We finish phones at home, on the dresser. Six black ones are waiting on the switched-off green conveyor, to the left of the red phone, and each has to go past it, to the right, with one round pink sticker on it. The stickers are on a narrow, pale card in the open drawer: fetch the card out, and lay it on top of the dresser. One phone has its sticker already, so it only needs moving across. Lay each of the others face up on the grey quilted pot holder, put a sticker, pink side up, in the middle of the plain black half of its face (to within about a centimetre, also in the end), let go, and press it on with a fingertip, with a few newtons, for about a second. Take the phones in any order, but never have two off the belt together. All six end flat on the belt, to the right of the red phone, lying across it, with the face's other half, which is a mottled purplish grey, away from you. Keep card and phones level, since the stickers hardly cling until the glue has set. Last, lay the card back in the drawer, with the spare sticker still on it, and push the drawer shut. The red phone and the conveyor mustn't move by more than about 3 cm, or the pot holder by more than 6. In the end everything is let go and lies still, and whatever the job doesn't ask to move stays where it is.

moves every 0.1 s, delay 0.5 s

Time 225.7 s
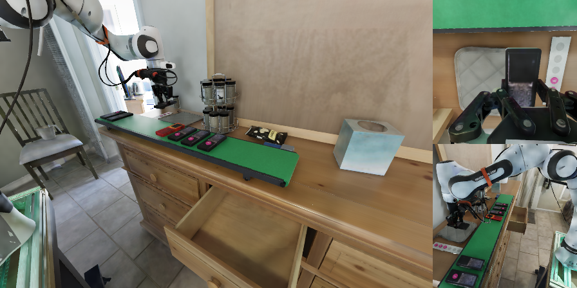C528 R428562484502600502417501556053e380472374

R504521504499497502490
R503519503499497502490
R504516504499497501490
R504515504500497501490
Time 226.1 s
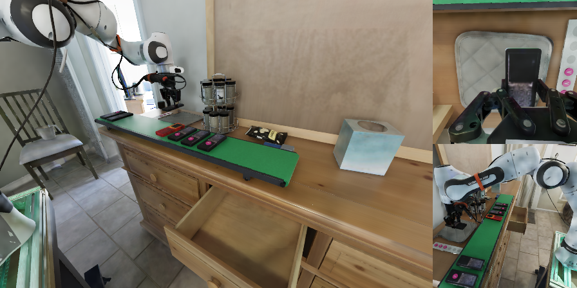C528 R434569488501600501417501556053e384480378

R504516504500497501490
R504517504500497501490
R504518504500497501490
R504517504500497500490
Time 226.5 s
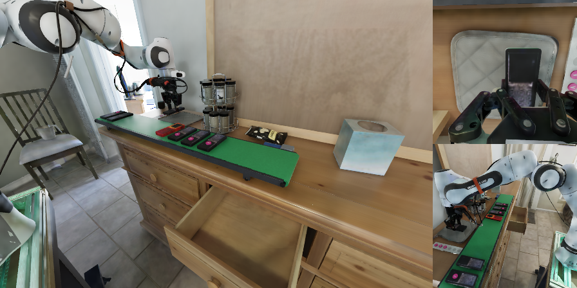C528 R434573488500600500417501556053e385483380

R504514503500497500490
R504511503500497500490
R503509502
R503509502
